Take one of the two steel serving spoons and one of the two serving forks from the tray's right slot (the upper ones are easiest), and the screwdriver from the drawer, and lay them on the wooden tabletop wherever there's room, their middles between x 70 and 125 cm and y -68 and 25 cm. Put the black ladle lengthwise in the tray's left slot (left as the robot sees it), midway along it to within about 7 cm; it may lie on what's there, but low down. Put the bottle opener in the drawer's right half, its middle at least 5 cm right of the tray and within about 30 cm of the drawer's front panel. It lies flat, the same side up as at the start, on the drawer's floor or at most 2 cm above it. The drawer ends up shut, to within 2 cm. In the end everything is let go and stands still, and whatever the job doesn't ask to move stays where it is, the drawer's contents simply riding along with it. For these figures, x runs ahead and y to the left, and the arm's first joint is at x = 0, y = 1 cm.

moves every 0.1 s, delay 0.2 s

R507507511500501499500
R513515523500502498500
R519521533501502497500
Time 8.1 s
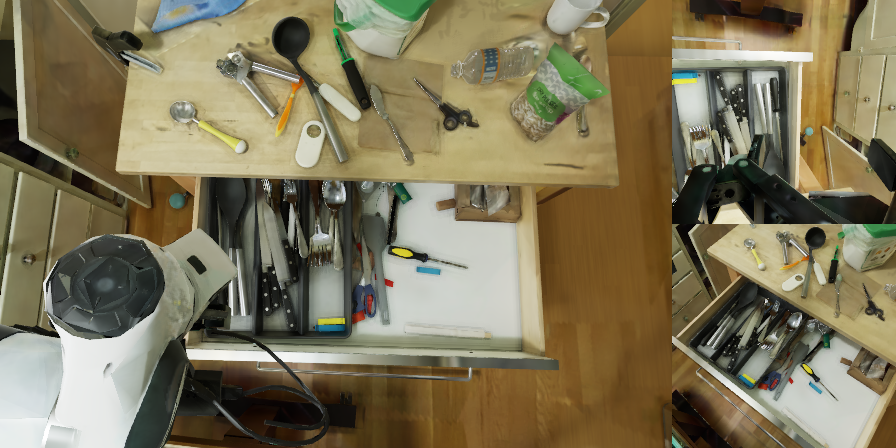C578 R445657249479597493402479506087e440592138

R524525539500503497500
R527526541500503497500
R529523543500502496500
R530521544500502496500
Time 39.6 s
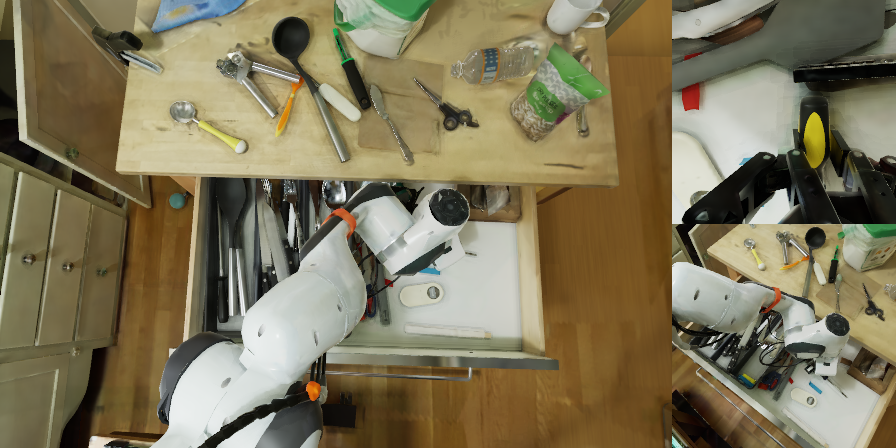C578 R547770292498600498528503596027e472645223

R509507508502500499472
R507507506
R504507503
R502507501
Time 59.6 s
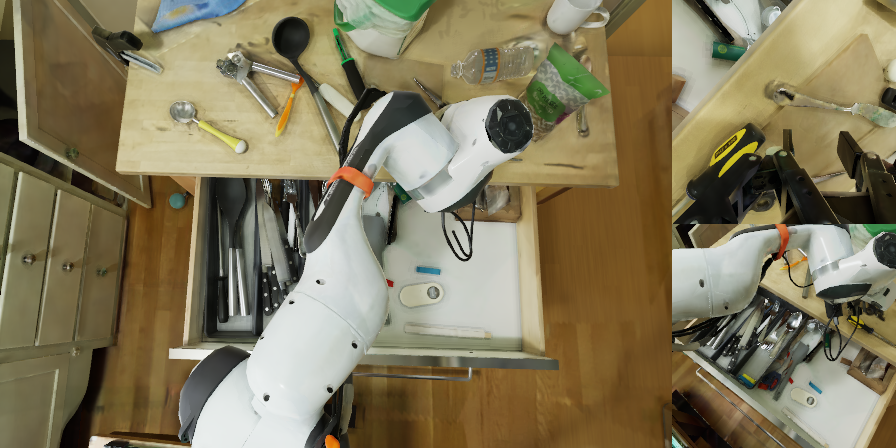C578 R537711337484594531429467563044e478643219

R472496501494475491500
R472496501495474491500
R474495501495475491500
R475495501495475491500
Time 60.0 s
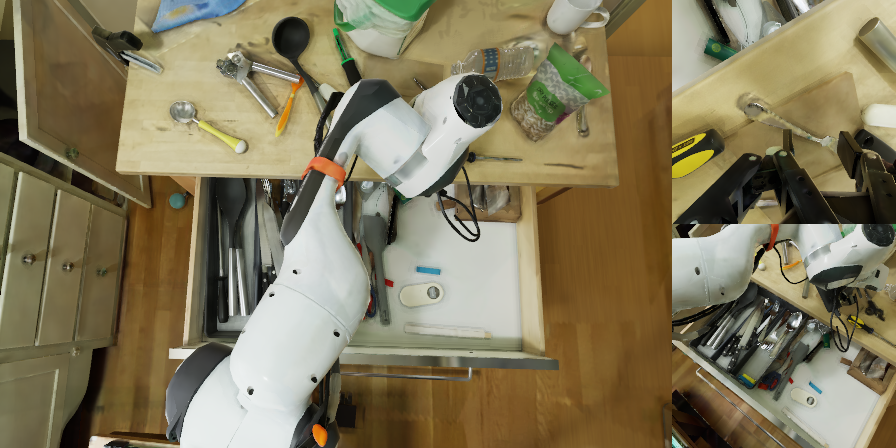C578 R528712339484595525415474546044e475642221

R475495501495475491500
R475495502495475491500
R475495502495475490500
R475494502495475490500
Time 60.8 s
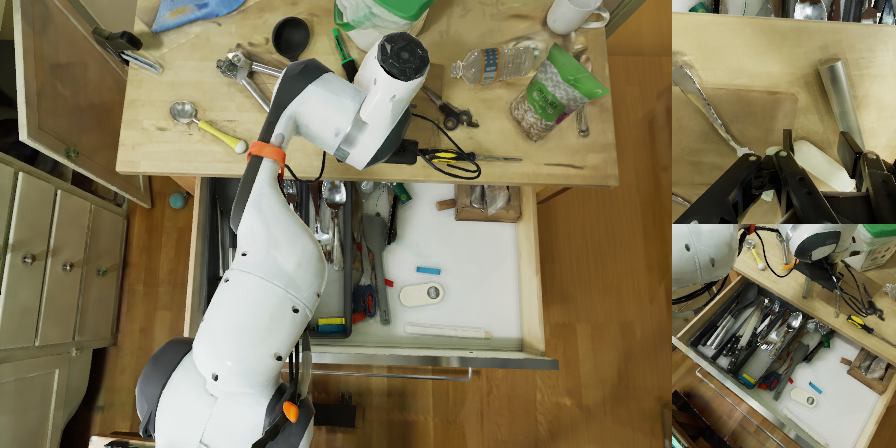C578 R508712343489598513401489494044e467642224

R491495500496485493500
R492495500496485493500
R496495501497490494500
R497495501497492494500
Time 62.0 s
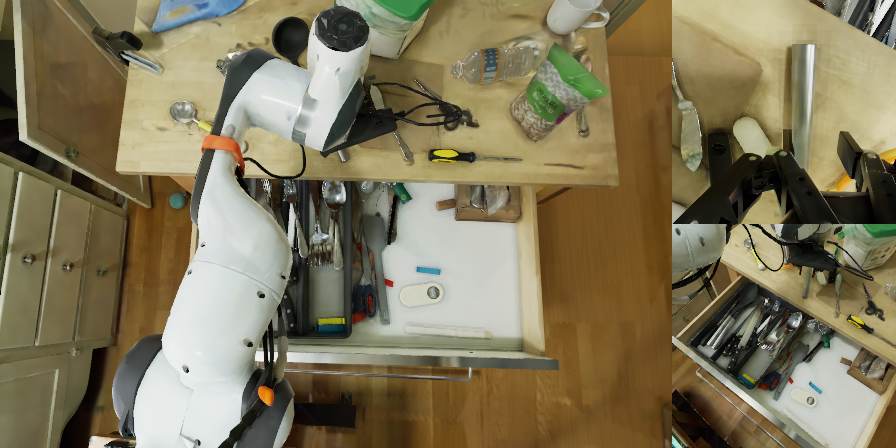C578 R497712345494600507407497464044e461642226

R508496500498500496500
R508496500498500496500
R508496500498500497500
R506496502
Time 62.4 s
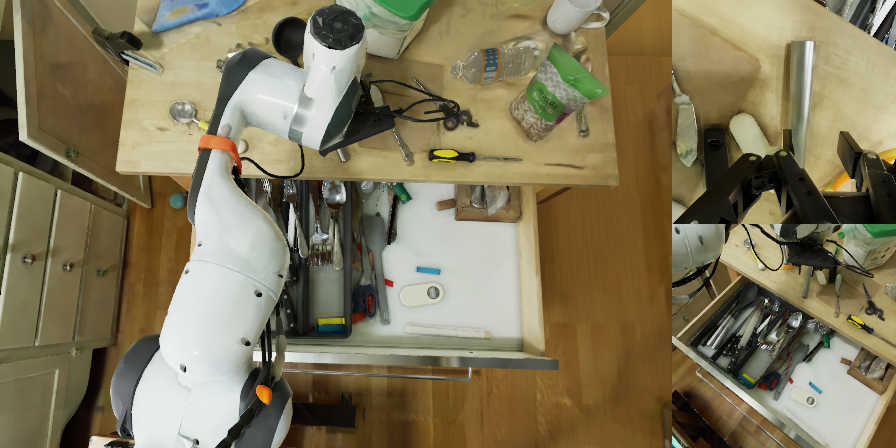C578 R497712344495600507407497463044e461642227

R505496505
R505494506
R504493506
R503493504
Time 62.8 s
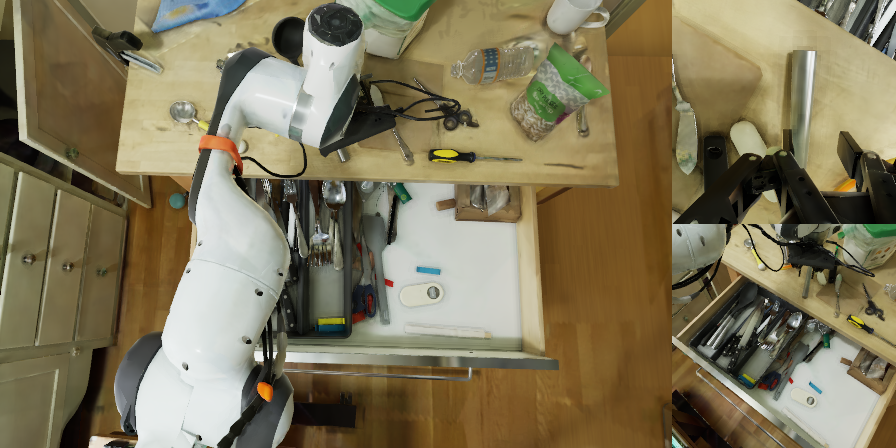C578 R498713344496600505408498462044e461644227

R502494502
R500497500
hold
hold
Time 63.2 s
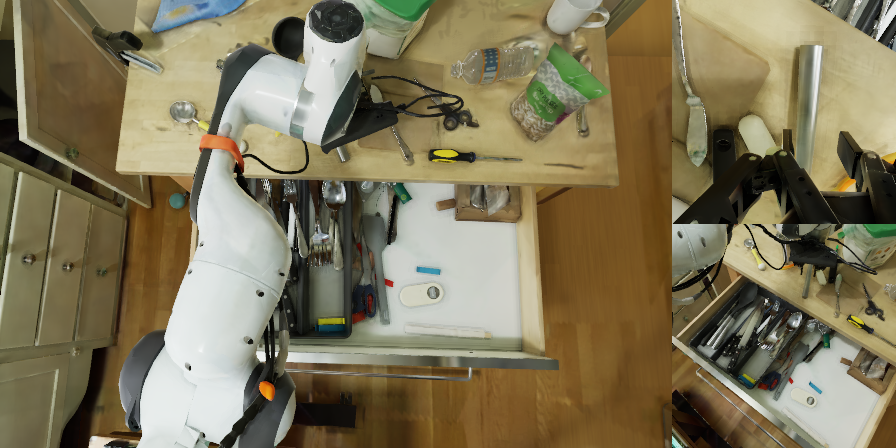C578 R499711345497600506407499463044e462645228

R499501499
hold
hold
hold
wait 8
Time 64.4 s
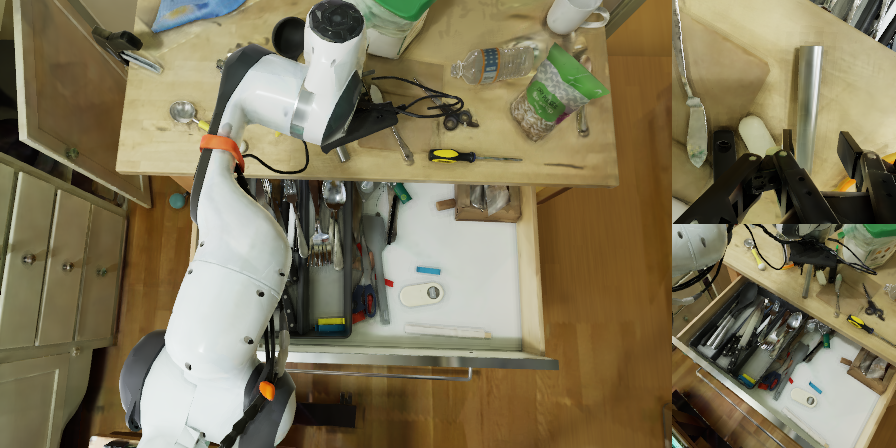C578 R499712345497600505407499463044e462646228

hold
R500513503500499500500
R502527505500498500500
R502532506e501513504
R503532507
R503525508503498499500e501508502
R503517508503498499500e500504501
R502511506503498499500
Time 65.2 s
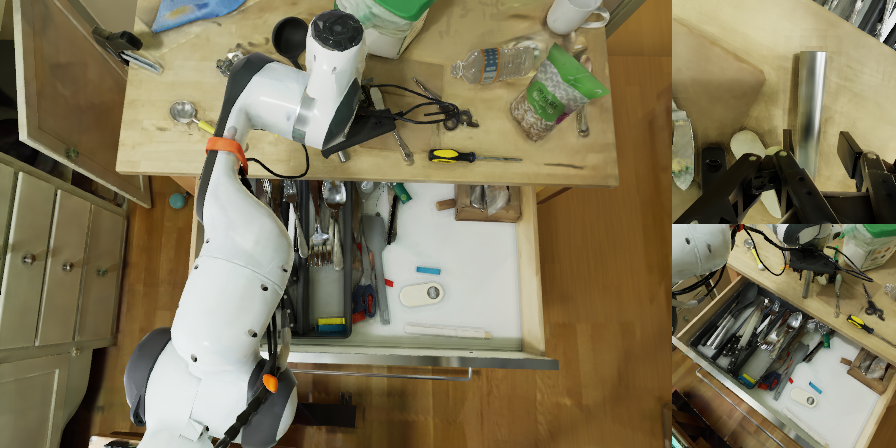C578 R499721345496600504407498463044e462648229

R502507505502498499500
R502506505502498499500
R502505505
R502504505502498499460
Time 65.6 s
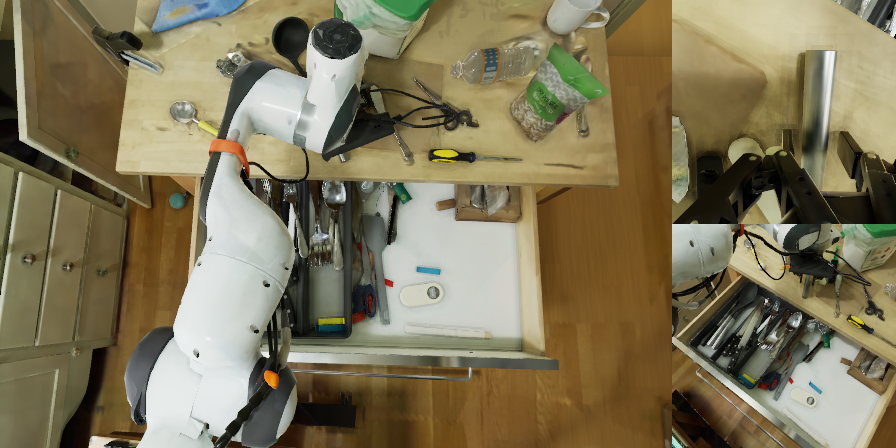C578 R499723345497600504407498463044e462649229

R502503505502498499460
R503502505502498499460
R503502505502498499468
R503502505502498499477
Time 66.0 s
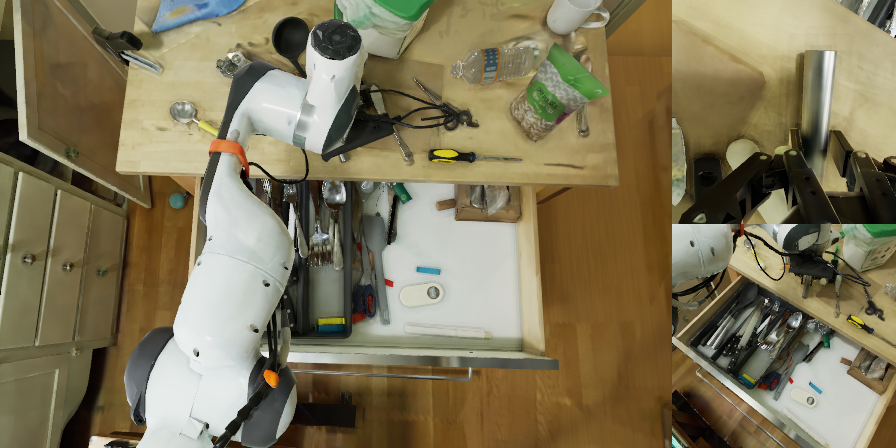C578 R498724345497600504407498463022e462649229

R503502505502498500478
R502502504501498500478
R502502502
R502502502e501502500
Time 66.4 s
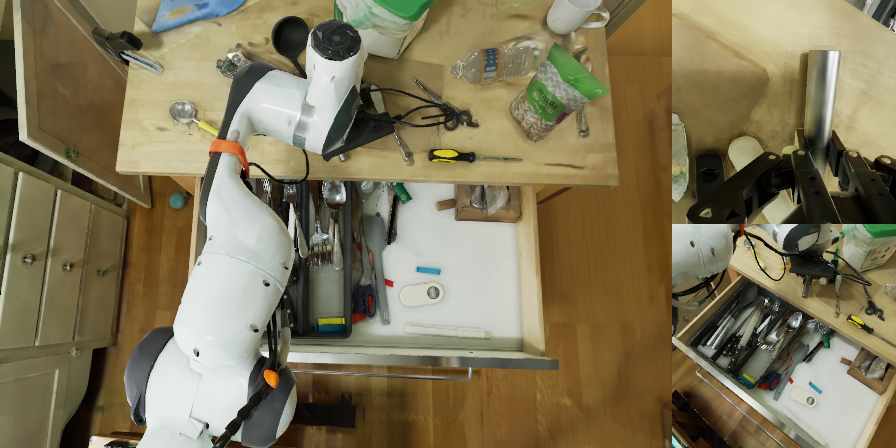C578 R499724345497600505408499462021e462649229

R502502502
R501502502
R501488501
R500475499
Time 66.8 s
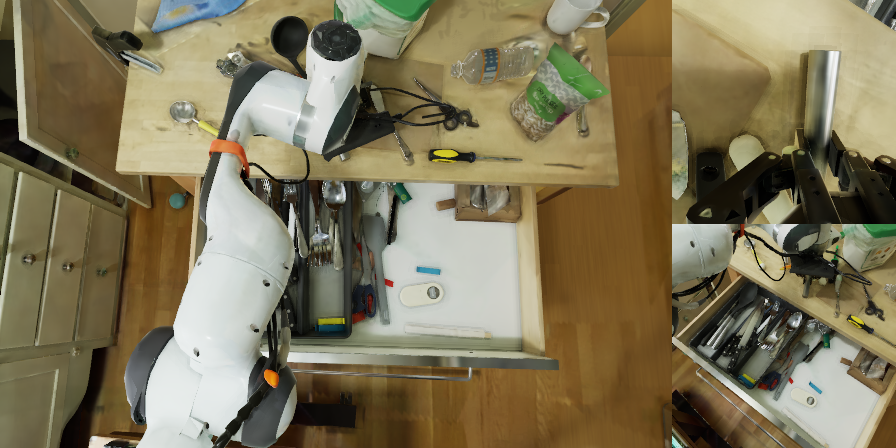C578 R499724346497600505408499461021e462649229

R494459489e495463488
R488445478
R478439459498502501490
R469437443496502501490
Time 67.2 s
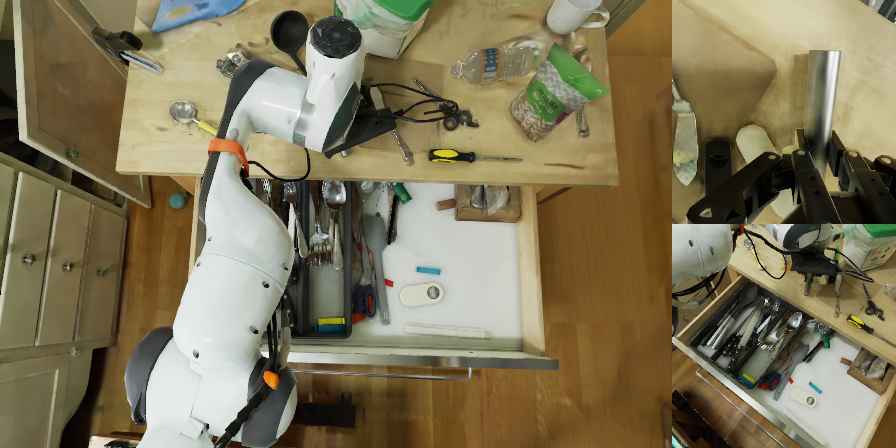C578 R499716346498600508408501461021e461642226

R472453448496502501490
R471470443495504500490
R472485441495505499490
R471493438494507498490
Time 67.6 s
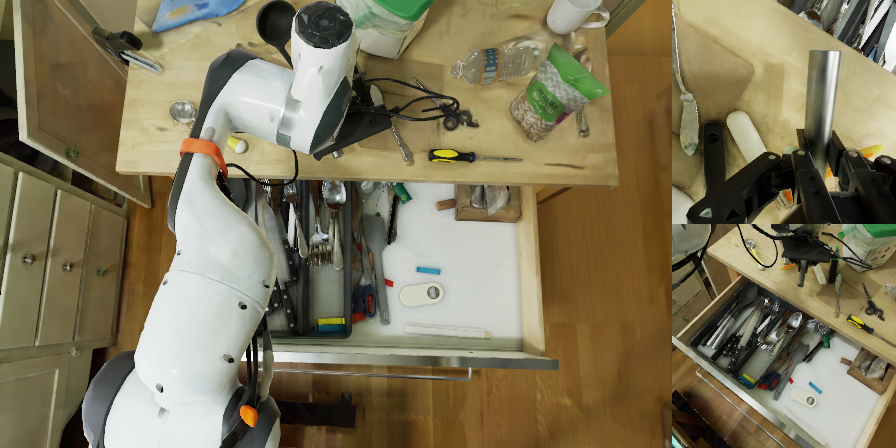C578 R493703338496600507408499460021e457629220

R476495448495506498490
R475493447496506498490
R475491445496506498490
R473491440496507498490
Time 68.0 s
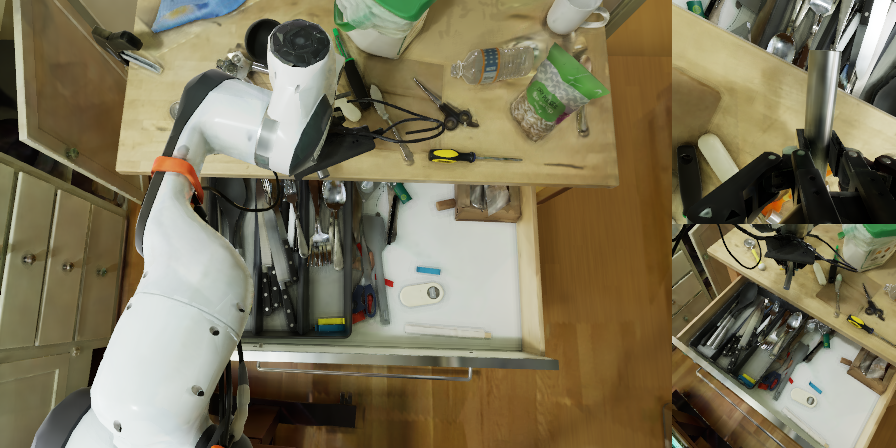C578 R487703328497600503407499463021e453617213

R478491450497506499490
R476491448497506499490
R476491446497507498490
R473492442496507498490
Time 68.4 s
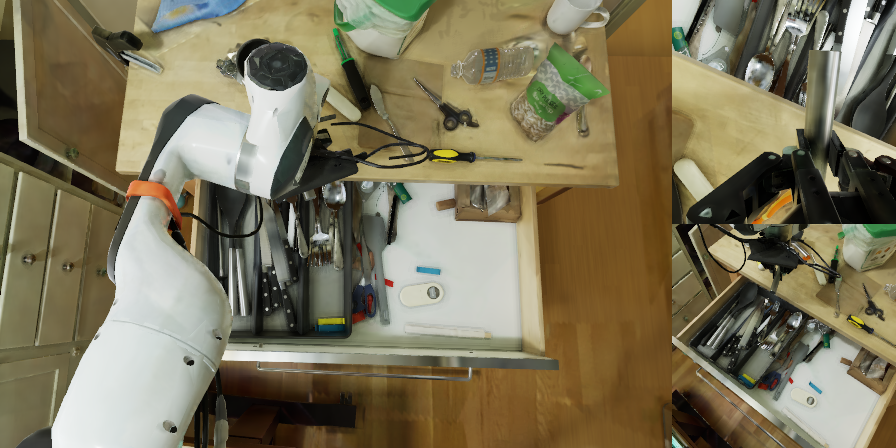C578 R481703316498600499405498467021e450609204

R477492451497506498490
R476491450497506498490
R476492448497506498490
R474493443497507498490
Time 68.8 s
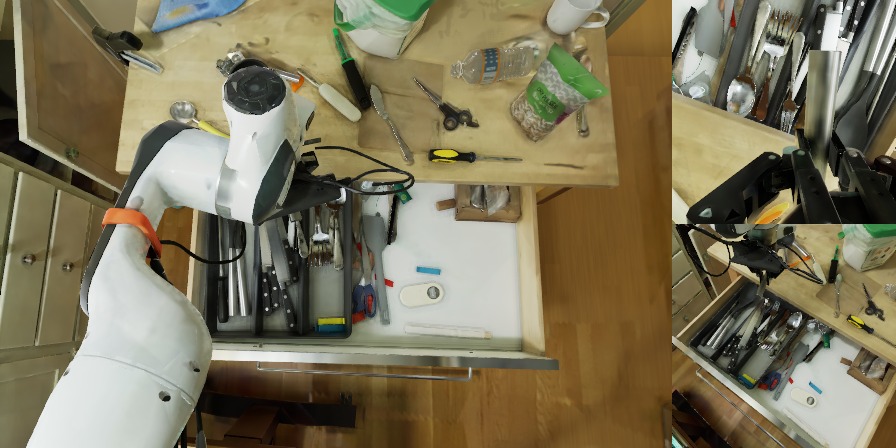C578 R476703307498600496404497471021e447603198

R479493452498505498490
R478492450498505498490
R476492448498506497490
R474493443497507497490
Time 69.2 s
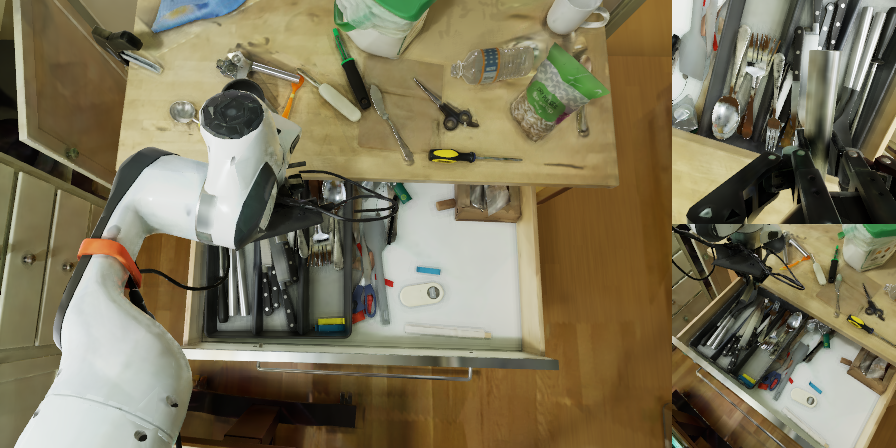C578 R470702297499600493403497474021e445599190

R478493453498506498490
R477493451498505498490
R476493449498506498490
R473494444497506497490
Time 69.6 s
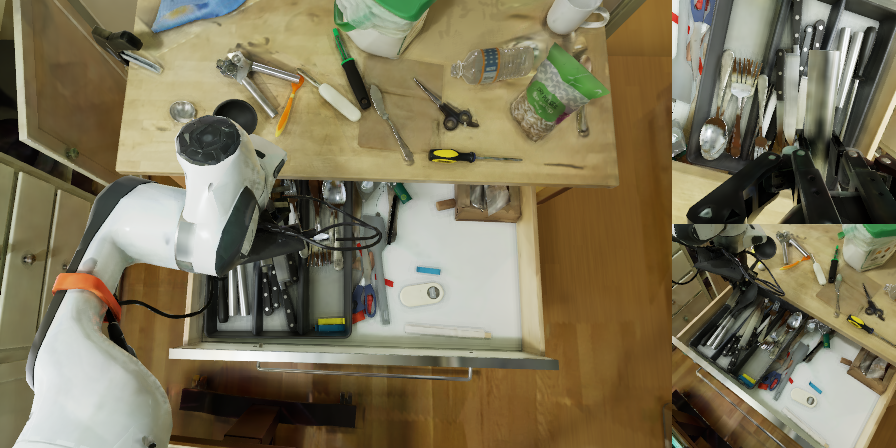C578 R465702287499599490402497478021e443595182

R477494453498505497490
R476493450498505497490
R476493448497506497490
R474494442496506497490
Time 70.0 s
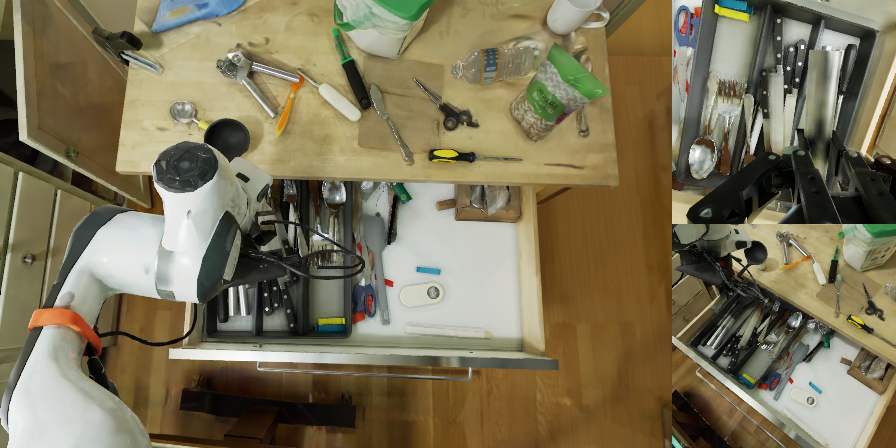C578 R458702276500599487402497483021e442592173

R479494451497505498490
R478495448496505497490
R478496444496506497490
R475497439495506497490
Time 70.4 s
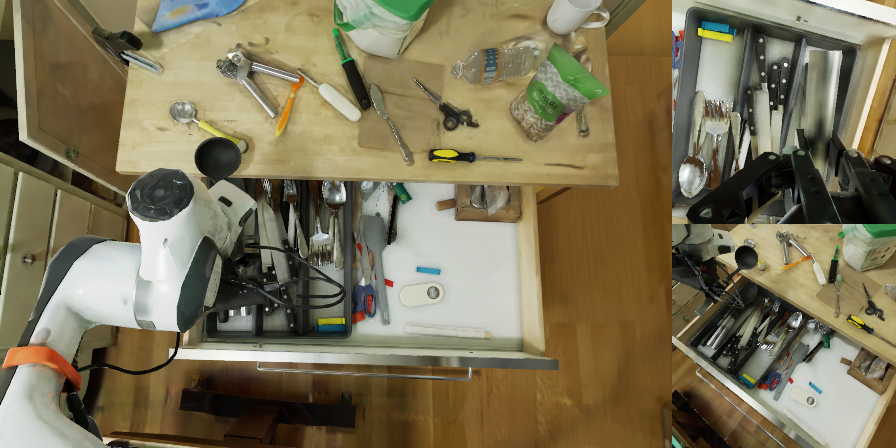C578 R453702268500599486401497486021e441591166

R480496448496505497490
R484509455495504497490
R487522461494504497490
R488533464493504497490
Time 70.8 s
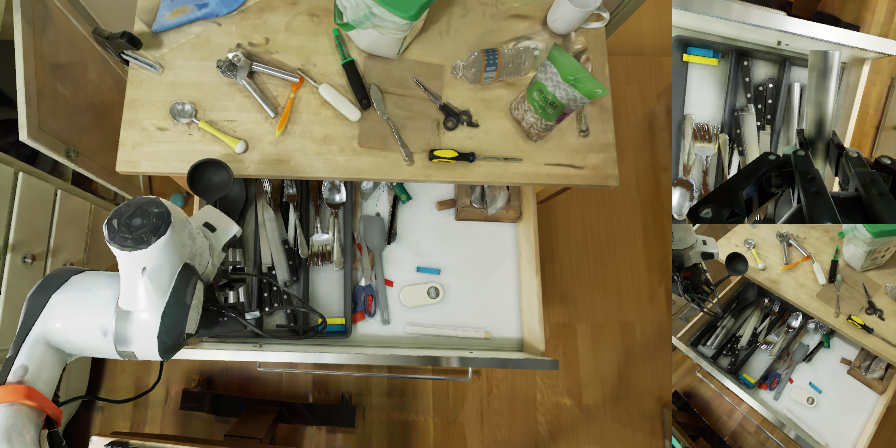C578 R447703258500599483401498489021e440590160

R491542473493503497490
R493547482494503497490
R496550488494502497490
R497537491496502498490
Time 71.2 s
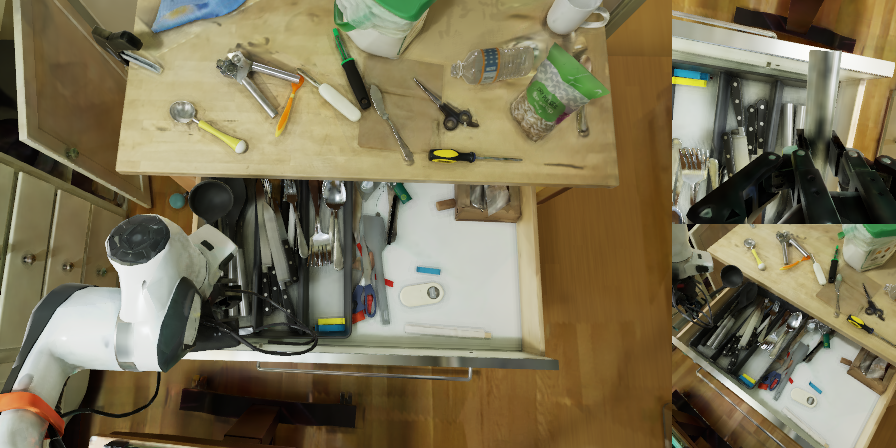C578 R445713252500597477400498491021e439590162

R497537495496502497490
R497538498497502497490
R496540500497502497490
R495541508501503498490
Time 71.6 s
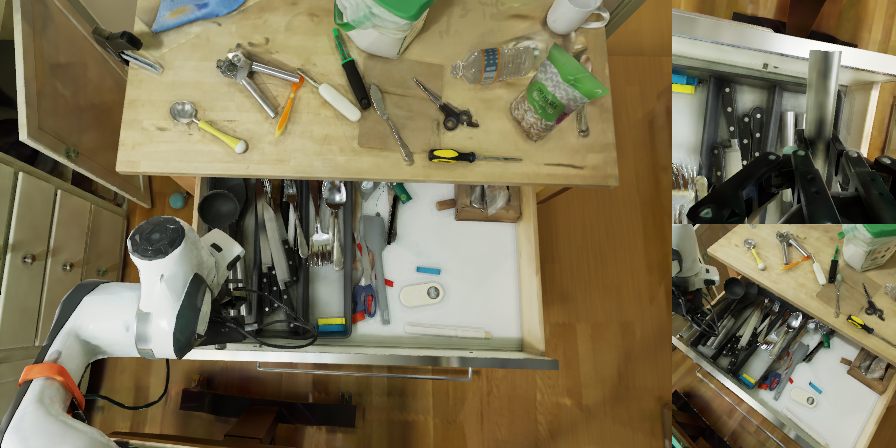C578 R445725252500597474400498491021e440592172

R493540516505504498490
R493533518507504498490
R492534516511504499490
R492537514514504500490
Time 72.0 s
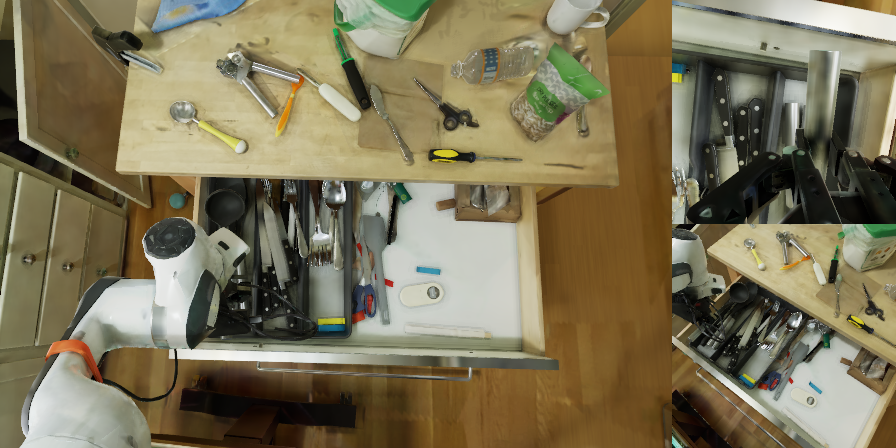C578 R444739258500598480400499492021e440595183

R493533507513504500490
R493533500512504501490
R493529497512503501490
R493526496511503501490
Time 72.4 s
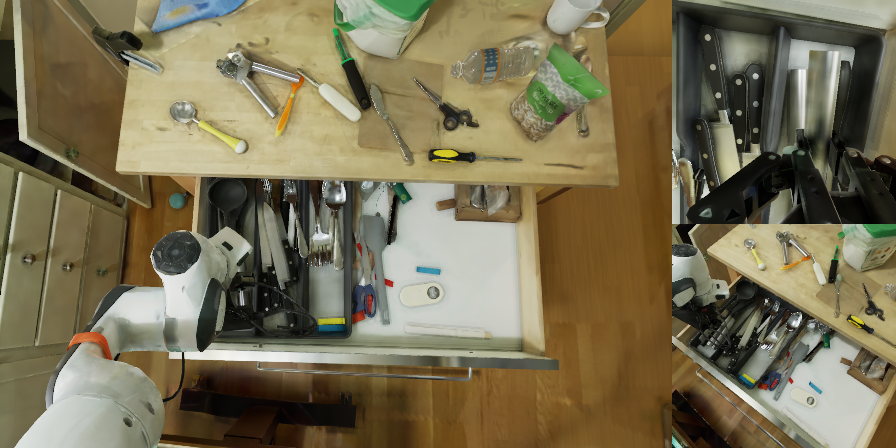C578 R444750265501600495400500493021e440598190

R494522494509503501490
R494517492507503502490
R494513492506502502490
R495510491504502501490
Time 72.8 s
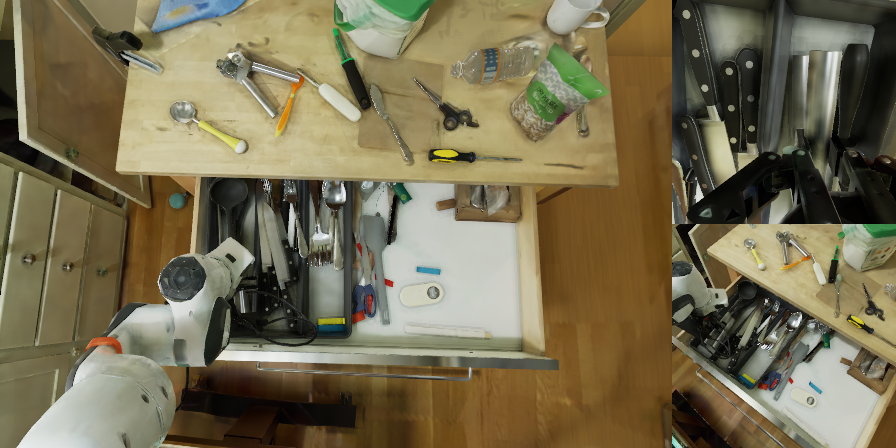C578 R444757266500600505400501494021e440601195

R496508491503501501490
R496508491503501501490
R496507491503501501490
R496507490503501501490
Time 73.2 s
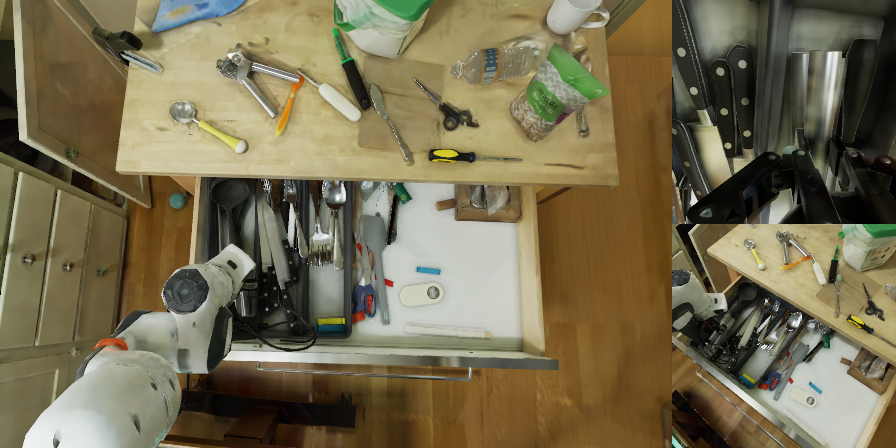C578 R443760266500600509400501495021e441603198

R496504490
R496502490
R496499490
R496497490
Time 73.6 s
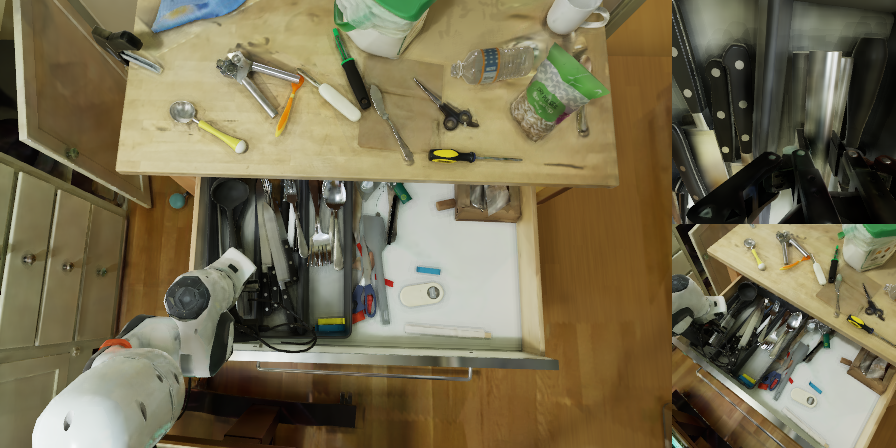C578 R443763267500599512400501495021e441604200

R496497490
R496497490
R496497490
R497497490
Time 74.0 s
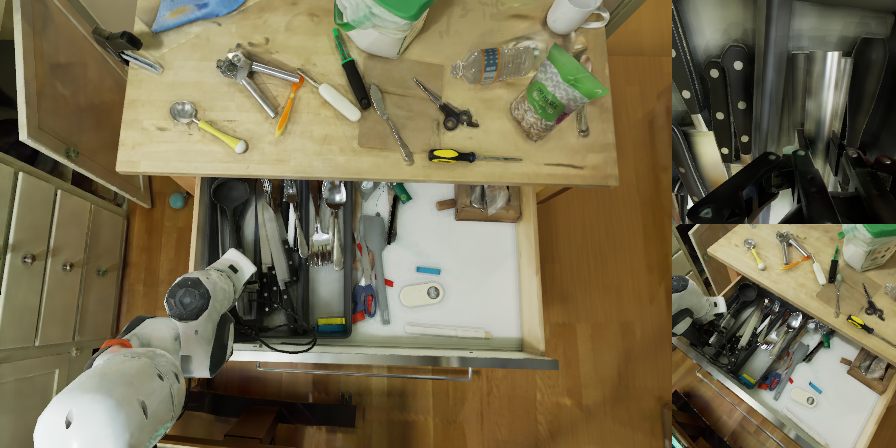C578 R443763266500599512400501496021e441604200

R498497492
R500497495
R501496499
R502496502
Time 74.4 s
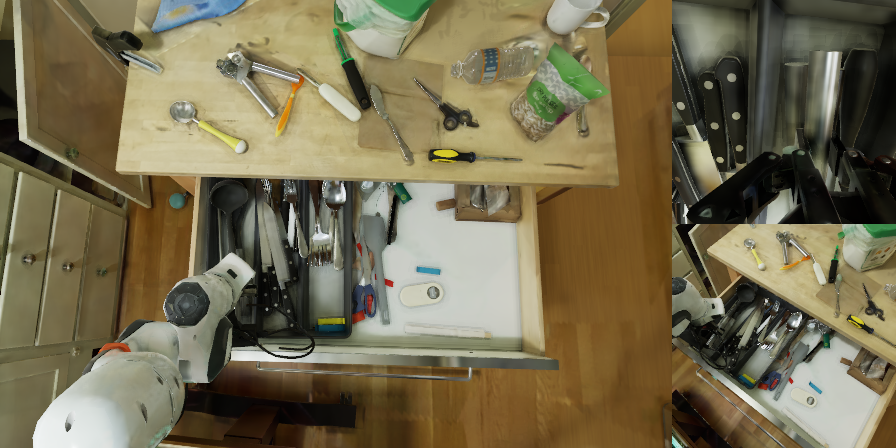C578 R442763263499599511400500496021e441604200

R501496503
R501498502
hold
hold
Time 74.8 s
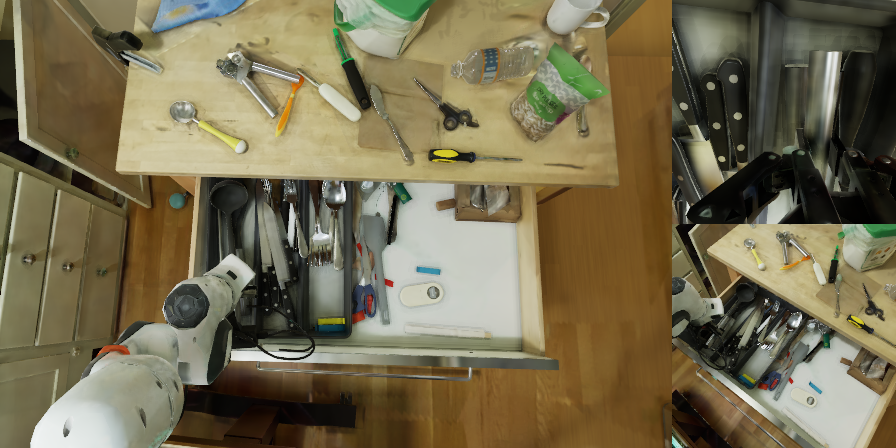C578 R442762264499599512400500496021e441603199

hold
hold
R500501500499500500514
R500501500499500500514
R500501500499500500514
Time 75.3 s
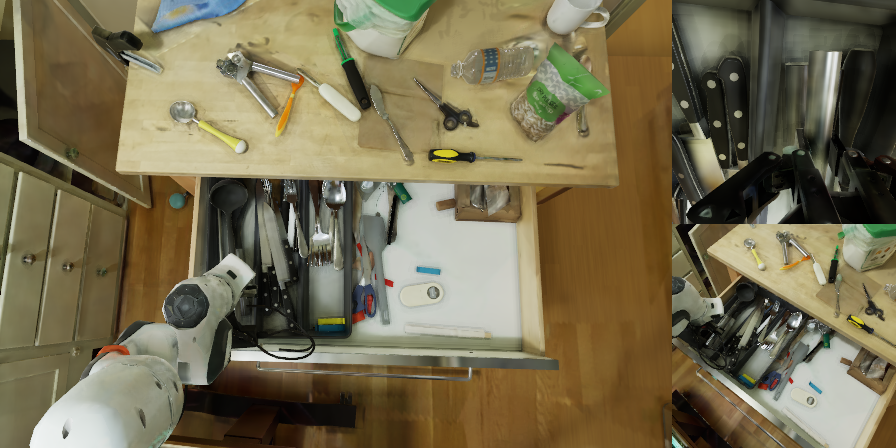C578 R442762264499599512400500496021e441603199

R500501500499500500509
hold
hold
hold
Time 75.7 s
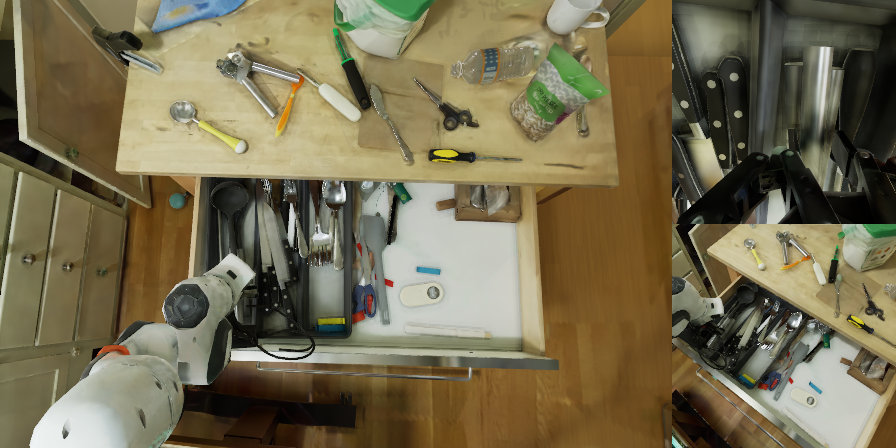C578 R442762264499599512400500496035e441603199

hold
hold
hold
hold
R505480506
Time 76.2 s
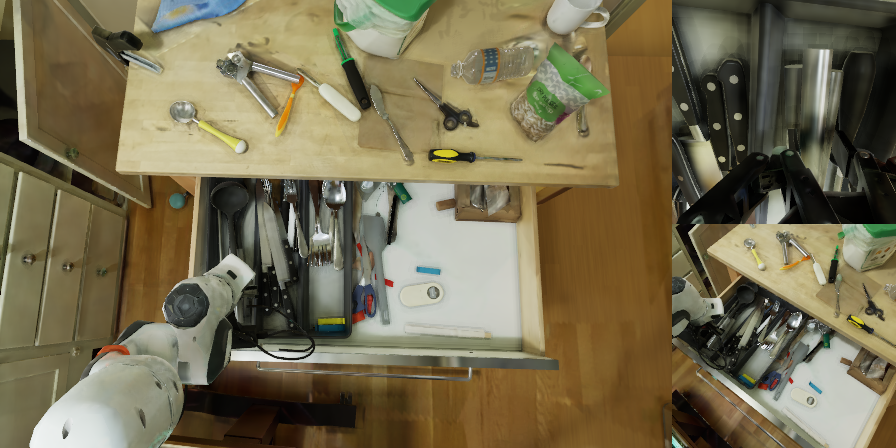C578 R442762264499599511400500496035e441603198

R510459509
R521456517
R529460523499499500500
R533472524
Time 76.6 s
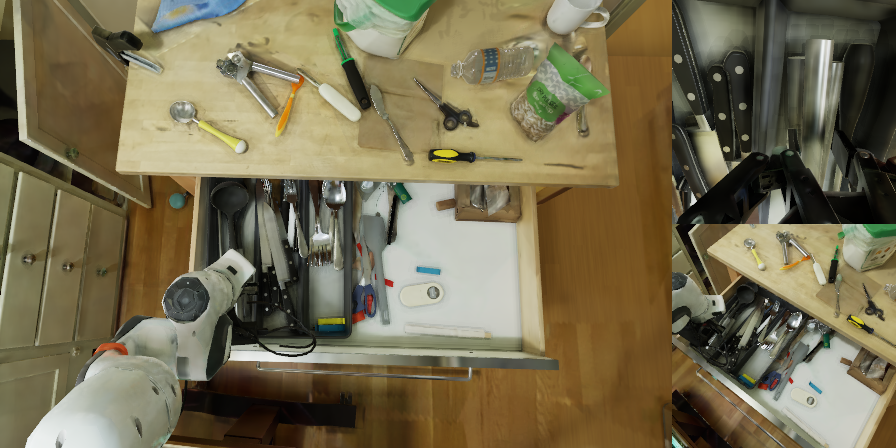C578 R444756267499599511400500496035e442601195

R535487526498498500495
R535498528497497500495
R535504530496497500500
R536508534496497500500
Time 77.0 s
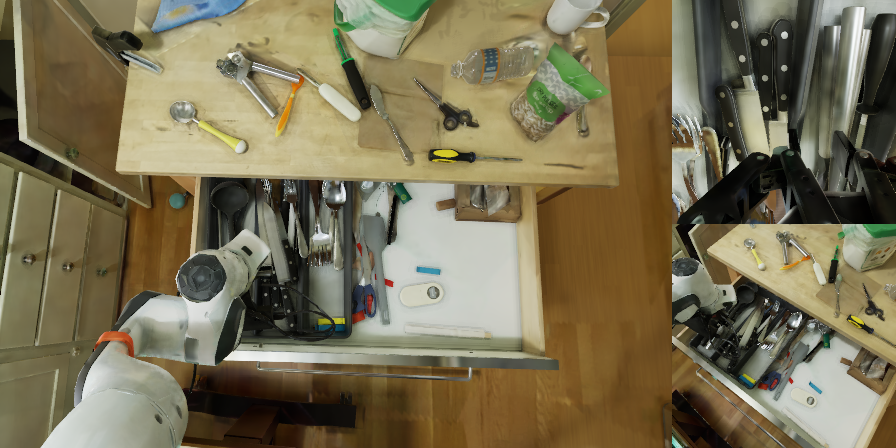C578 R454747274499600509400500494030e444599190

R538511536496498500500
R538513537496498500500
R539514537496498499495
R539514538496498499495
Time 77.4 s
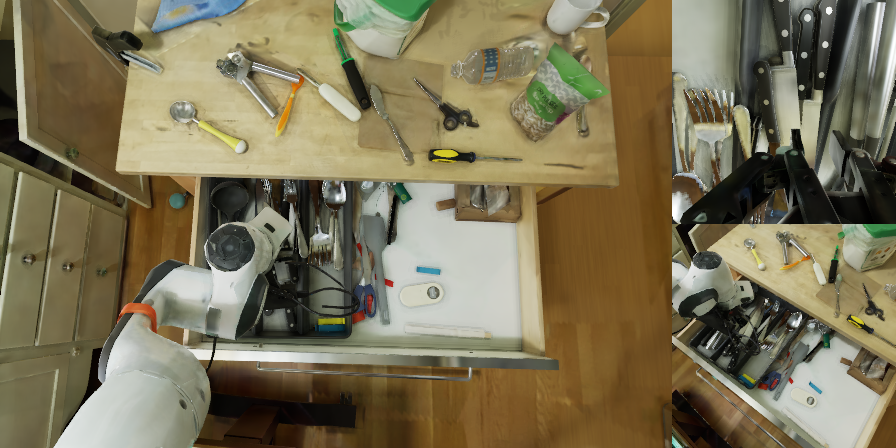C578 R465745282499600506400499491030e448602195

R539514537496497499500
R540516537496497499500
R541519538496497499500
R541521537496497499500
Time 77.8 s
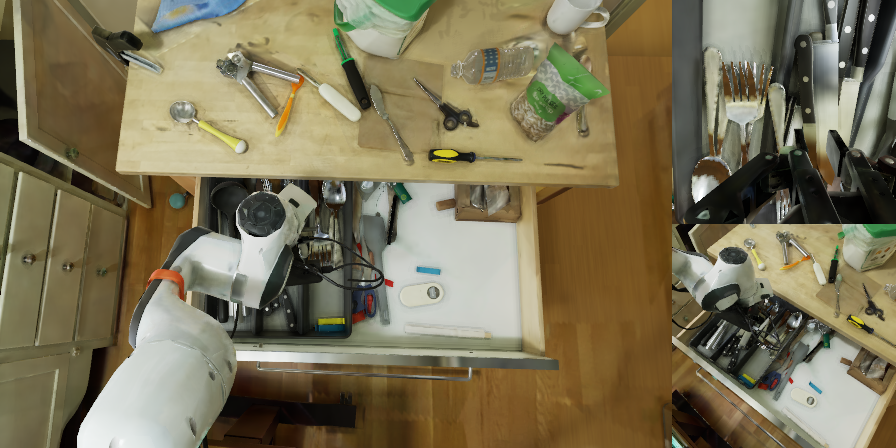C578 R475745291498600503401499489025e452607202

R536531532497498498500
R529538527498499498500
R523541521
R516536516
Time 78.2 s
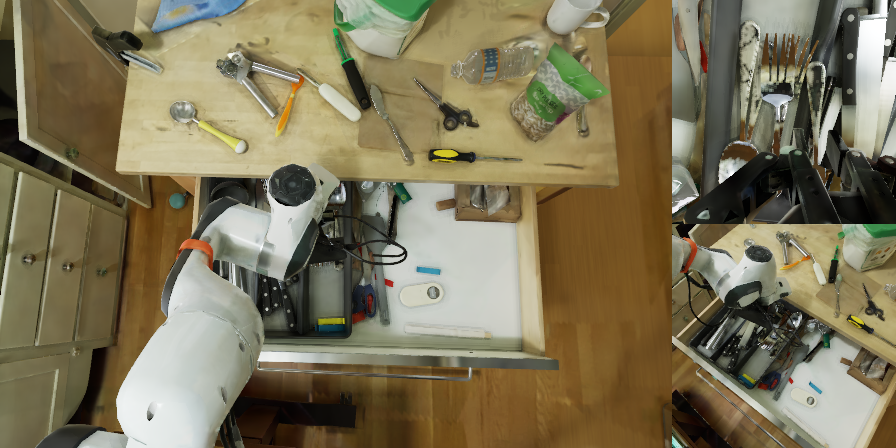C578 R485750300498600500401498488025e456614209

R513532513
R511528510
R510526509
R509522507
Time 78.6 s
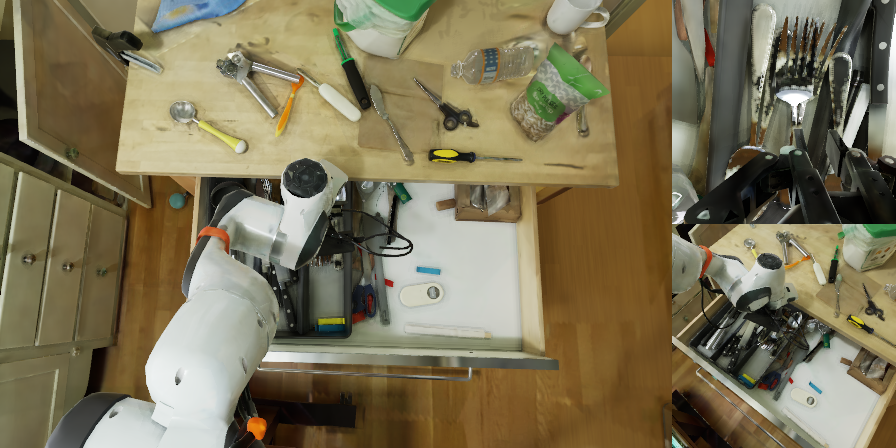C578 R487756302498600499401498488025e458619213

R509521507
R508521506
R508521506
R508522506
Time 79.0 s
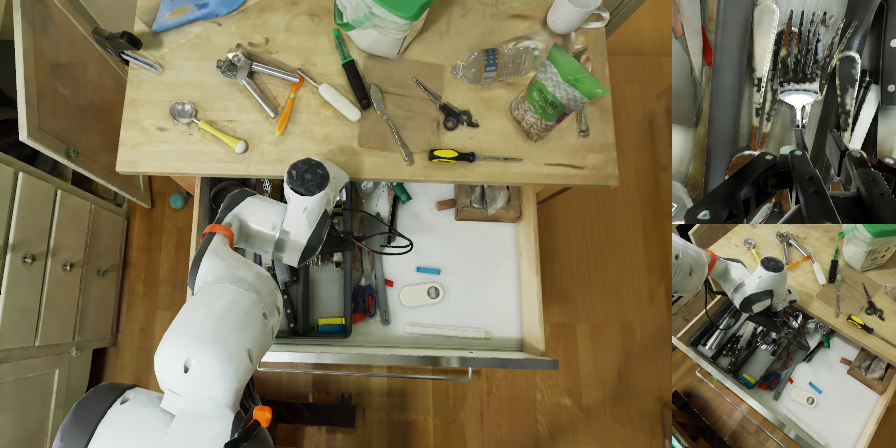C578 R488759302498600498401497488025e458622215

R508522506
R508520507502499498500
R508517507502499498500
R508515507502499497500
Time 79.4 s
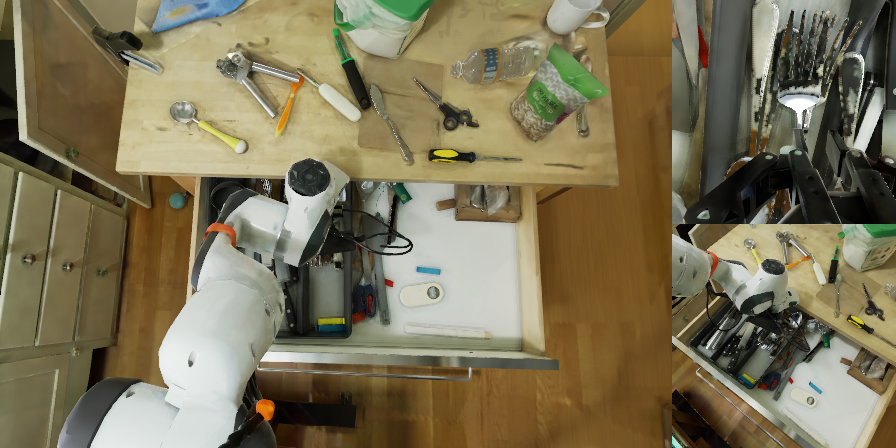C578 R488762302497600497401497487025e459623216

R507513507503500497500
R506513507502500497500
R506513506502500497500
R505512504
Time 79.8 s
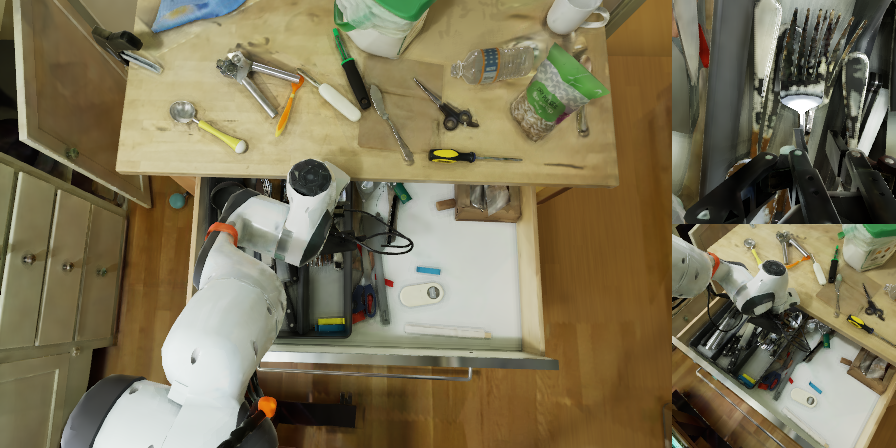C578 R488763303498600498401498487025e459624217

R505509503
R503504502
R502500502
R500498501
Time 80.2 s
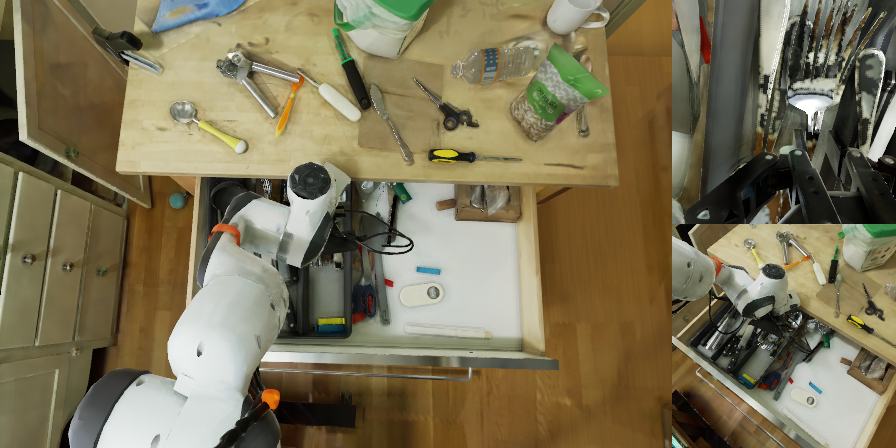C578 R490766304499600499401499486025e460626218

R499497500
R499498499
R499498498
R499499498
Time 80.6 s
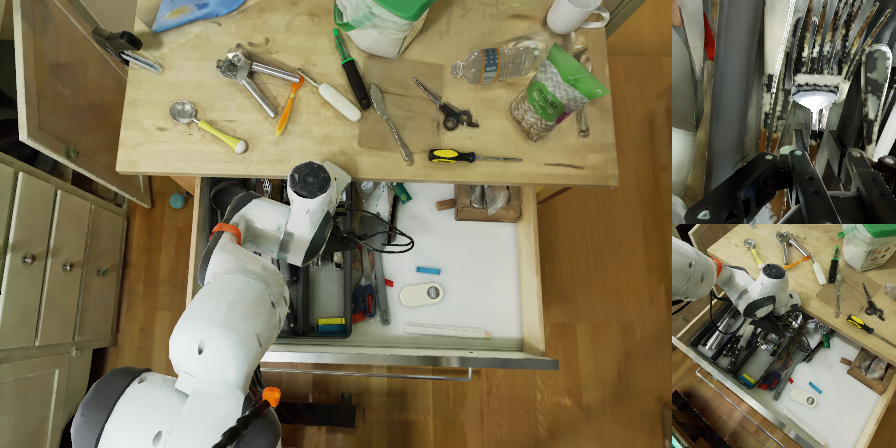C578 R490766304500600500401500487025e460626219

R499499498
R499499498
R499499498
R499499498
R499499498
R499499498
R499499498
R499499498
R499499498
R499499498
R499499498500500501474
R500499498500500501474
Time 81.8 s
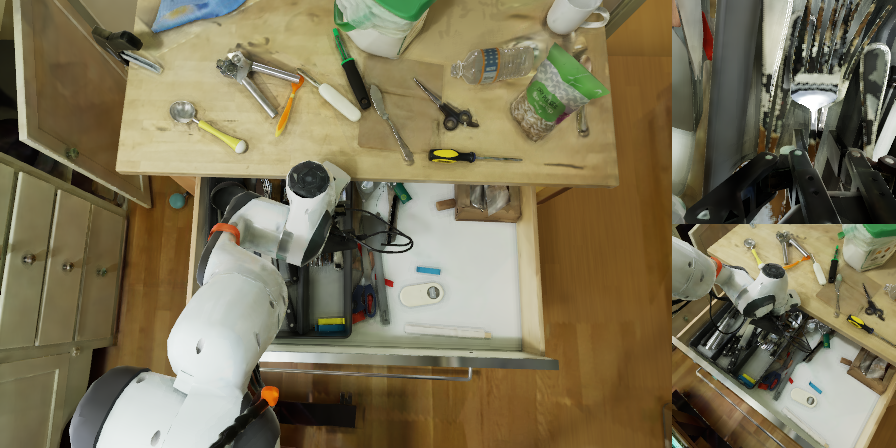C578 R490766304500600499401500487025e459626219

R500499498500500501476
R500499498500500501486
R499499498500500501493
R499499498500500501493
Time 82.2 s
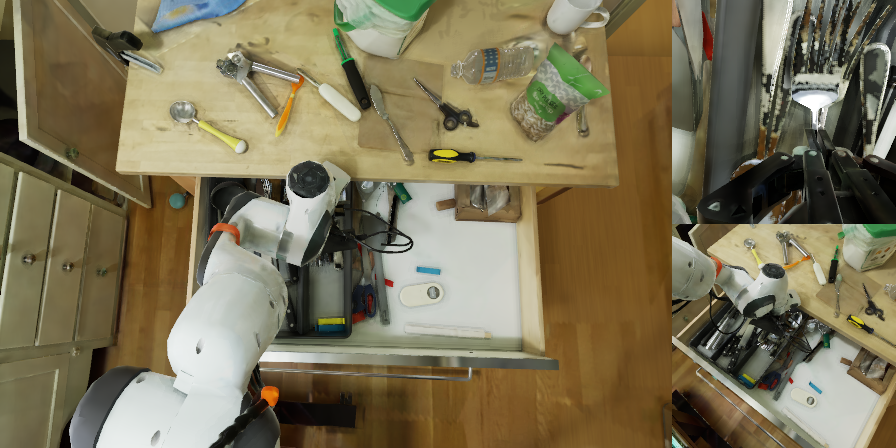C578 R490766304500600499401500487007e459626219

R500499498500500501493
hold
hold
hold
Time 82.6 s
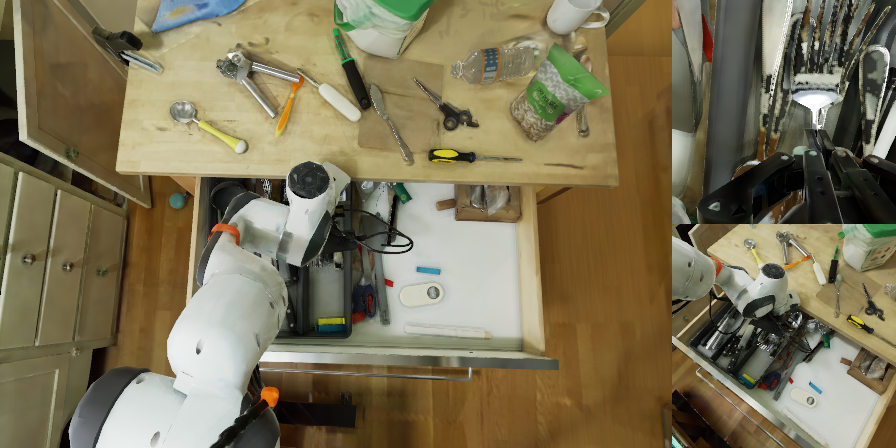C578 R490766304500600499401500487007e459626218

R498499501
R497499501
R497499501
R498499501
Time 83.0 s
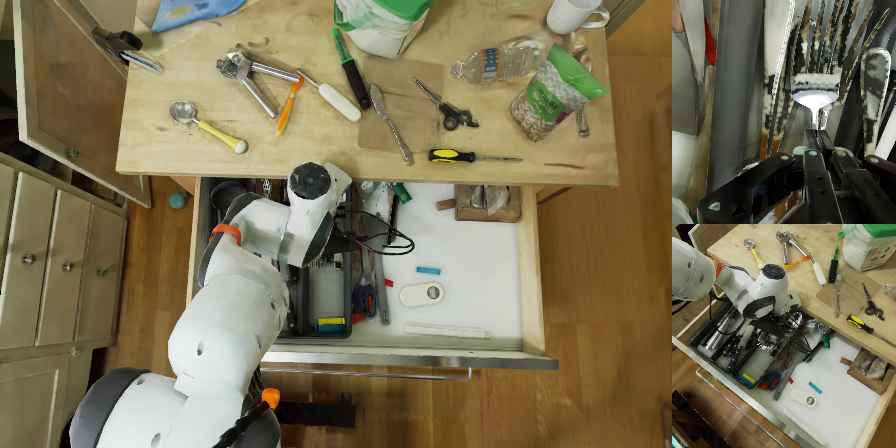C578 R490766304500600499401500487007e460626218

hold
hold
hold
hold
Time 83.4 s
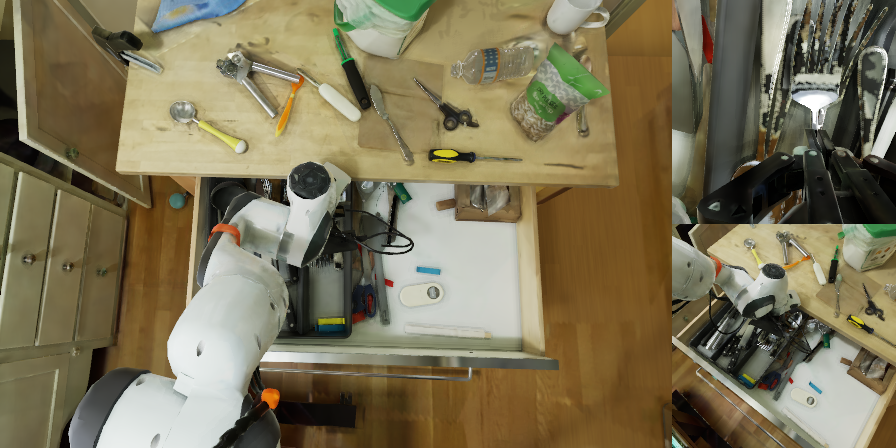C578 R490765304499600499401499487007e460626218

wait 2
R500489500
R500477500
R499468489500498500493
R499463478500496500493
R497460458500493500493
